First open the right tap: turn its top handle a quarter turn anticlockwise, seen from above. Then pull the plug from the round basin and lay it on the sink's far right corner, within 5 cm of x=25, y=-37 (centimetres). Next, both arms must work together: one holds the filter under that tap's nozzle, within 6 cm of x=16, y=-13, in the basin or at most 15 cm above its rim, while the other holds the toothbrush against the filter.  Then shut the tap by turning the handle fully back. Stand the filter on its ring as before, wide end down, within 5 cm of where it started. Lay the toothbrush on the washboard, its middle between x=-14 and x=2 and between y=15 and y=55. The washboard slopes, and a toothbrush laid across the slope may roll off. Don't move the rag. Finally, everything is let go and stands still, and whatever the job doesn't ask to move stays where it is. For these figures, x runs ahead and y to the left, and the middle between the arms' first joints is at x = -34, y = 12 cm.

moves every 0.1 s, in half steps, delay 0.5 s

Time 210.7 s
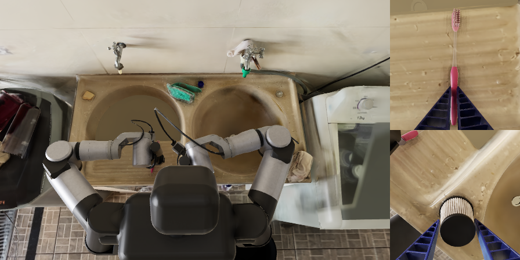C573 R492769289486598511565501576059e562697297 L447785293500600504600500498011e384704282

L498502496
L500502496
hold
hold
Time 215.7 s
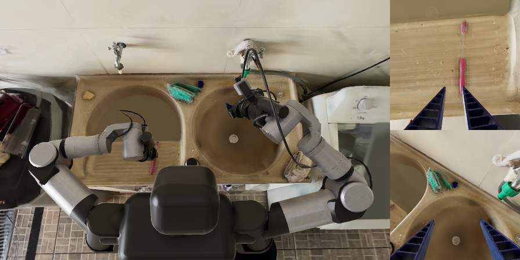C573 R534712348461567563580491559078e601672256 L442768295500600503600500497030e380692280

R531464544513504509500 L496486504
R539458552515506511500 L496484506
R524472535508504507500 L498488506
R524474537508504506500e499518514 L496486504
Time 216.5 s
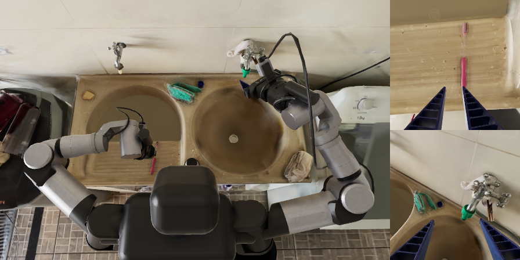C573 R546699365457552574584492554078e601673256 L440764296500600503600501497030e379688279

R499496548506502504500 L496484506
R492510541 L498494504
R488510531 Le498486496
R495504518 Le500484496
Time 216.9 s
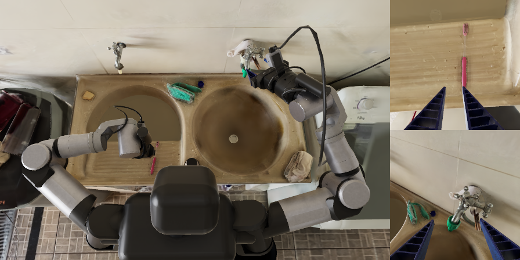C573 R551694374457544579586492551078e600677260 L440761296500600502600501497030e379687279

R495504514
R493506514
R493508514
R495506512
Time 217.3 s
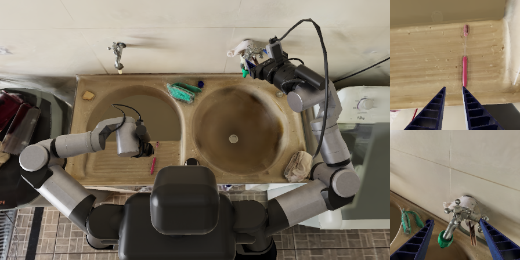C573 R550694382457542580586493550078e598681266 L439759297500600503600500497030e379685278

R495506512
R495504512
R495504510
R496504508
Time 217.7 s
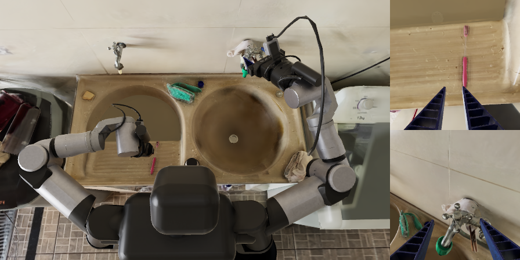C573 R548696385457541580586493550078e596682269 L439759297500600503600501497030e379684278

R498502504502500502468
R500498502502500502468
R500500500500500500481
R500496500500500500494
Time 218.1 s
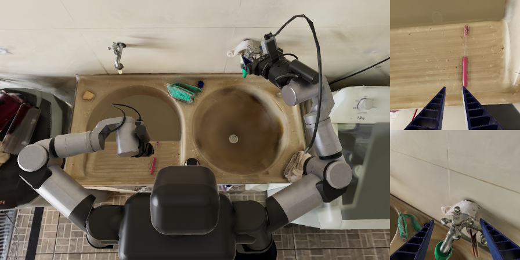C573 R547697387457542580586493550078e595683271 L439759297500600503600500497030e379684278

R500496500500500500494
R500496500500500500494
R500496500500500500504
R500496500
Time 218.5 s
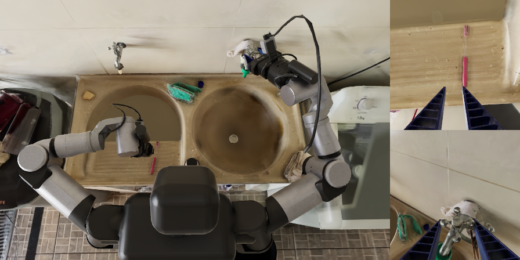C573 R547698388457541580586493550053e595684272 L439759297500600503600500497030e379684278

R500496500
R500496500
R500496500
R500496500
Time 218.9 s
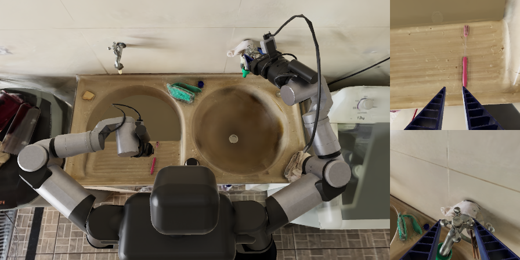C573 R547698388457541580586493550053e595683272 L439759297500600503600500497030e379684278

R500496500
R500496500
R500496500502510502500
R502496502502522504500
R502496502500530504500
R502496502500534504500
R502496500502536504500
R502496500502538504500
R504496500500536502500
R504496500500536502500
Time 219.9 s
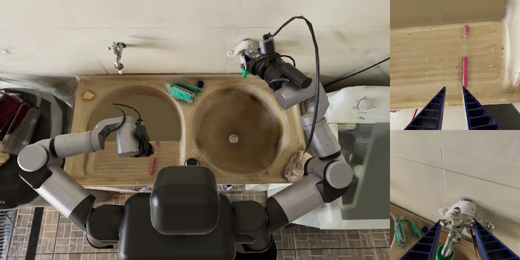C573 R547698388468541585593497537053e595682271 L439759297500600503600500497030e379684278

R504496500500538504500
R504496500500538504500
R504496500500538504500
R504498500500538504500
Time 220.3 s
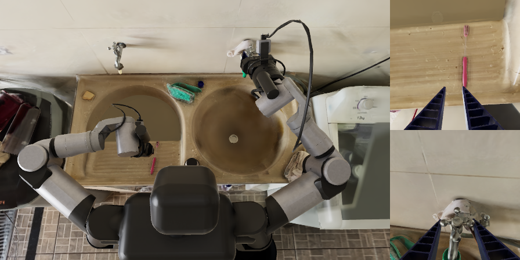C573 R548698388491540591600501509053e592682275 L439759297500600503600500497030e379684278

R504498500500538504500e441510546
R506498500500538504500e437506544
R506498500498538506500
R506498498498538506500
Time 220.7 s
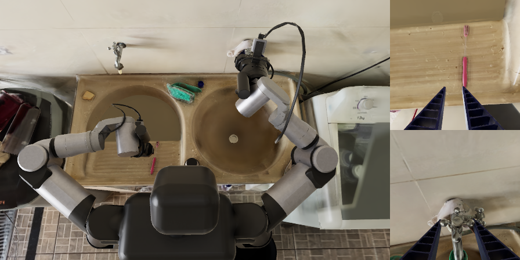C573 R549698388516540590598505481053e583683284 L439759297500600503600500497030e379684278

R506498498500540506500
R506498498500540506500
R506498498498540506500
R506498498498540506500
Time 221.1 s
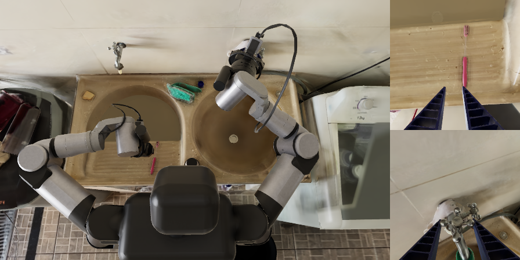C573 R549698388538542582589508455053e570683293 L439759297500600503600500497030e379684278

R508498498500540506500e410470509
R508498498500540506500e398468502
R508496498500534504500
R508498498500528502500
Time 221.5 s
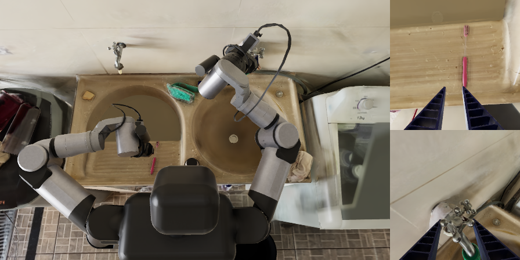C573 R550698388558544568572512432053e554681299 L439759297500600503600500497030e379684278

R506498498500516502500
R506498498500506502500
R506498498
R506498498
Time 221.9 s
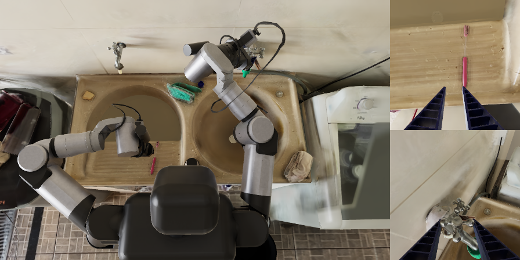C573 R550698387572548551551514415053e535676300 L439759297500600503600500497030e379684278

R506498498
R506498498
R504498498
R504498498
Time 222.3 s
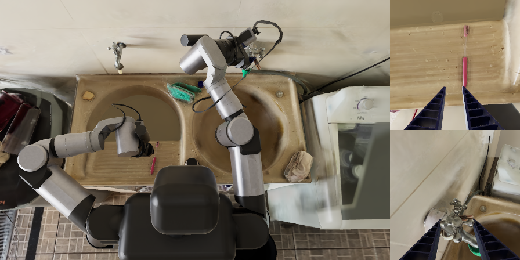C573 R550698387575548546545514412053e524674298 L439759297500600503600500497030e379684278

R506498498500502500528
R506498498500502498528
R500498502500500500518
R498500502
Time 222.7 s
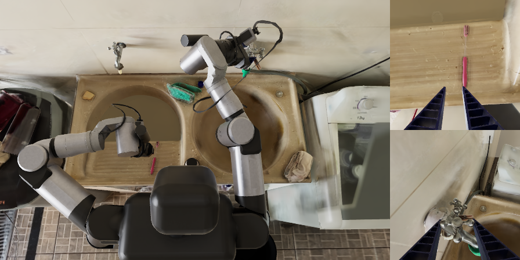C573 R550698387574548546545514412053e524674298 L439759297500600503600500497030e379684278

hold
hold
hold
R471480484
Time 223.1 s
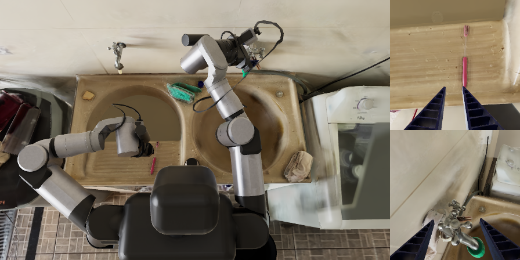C573 R551697387575548545544514411080e524674298 L439759297500600503600500497030e379684278

R444458469
R428444466
R434446462
R462468476
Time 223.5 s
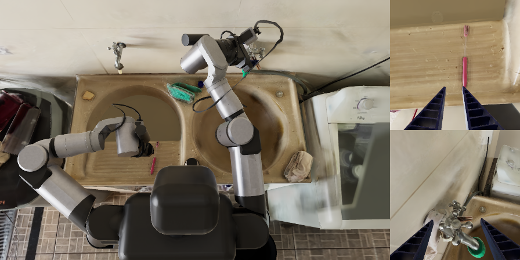C573 R551697387575548545544514411080e523673298 L439759297500600503600500497030e379684278

R492488493
R504500500
hold
hold
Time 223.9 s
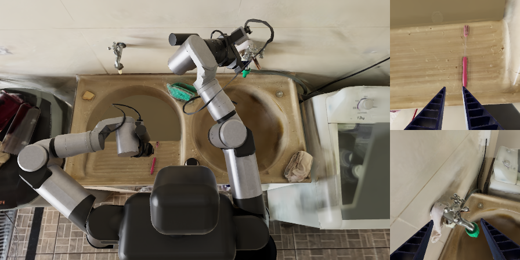C573 R539688380575548545545514412080e517670295 L439759297500600503600500497030e379684278

hold
hold
Re506502504
Re508502504
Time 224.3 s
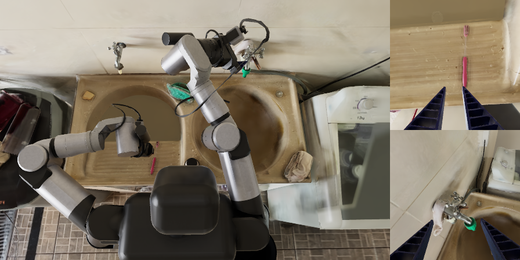C573 R538687379575548545544514411080e513668293 L439759297500600503600500497030e379684278

Re508502506
Re510504505
Re510504505
Re512504505
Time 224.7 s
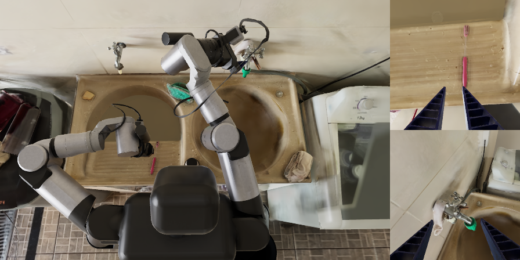C573 R537687379575548545544514412080e512668292 L439759297500600503600500497030e379684278

Re512504507
Re512504507
Re512504507
Re514504507
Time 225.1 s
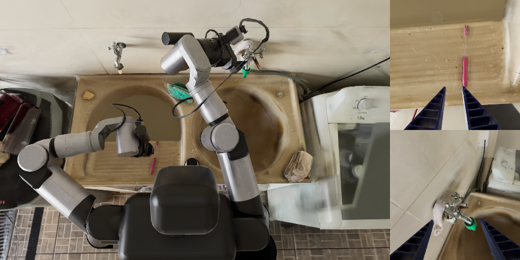C573 R537687379575548545544514412080e512667292 L439759297500600503600500497030e379684278

Re514504507
Re514504507
Re514504507
Re514504507
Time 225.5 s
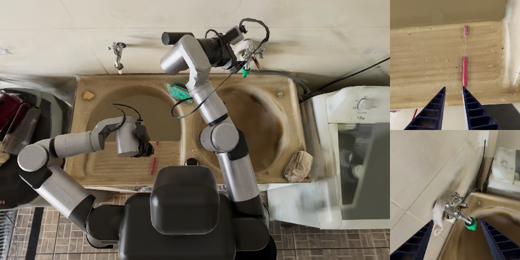C573 R537686379575548545545514412080e511667292 L439759297500600503600500497030e379684278

Re514504507
Re514504507
Re514504507
Re514504507
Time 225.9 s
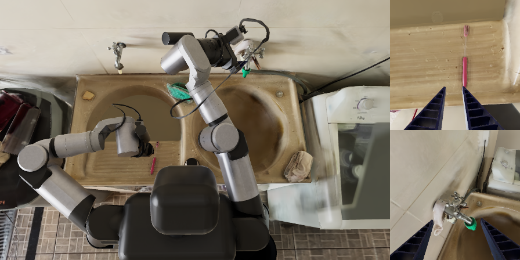C573 R537687379575548545544514412080e511667292 L439759297500600503600500497030e379684278

done
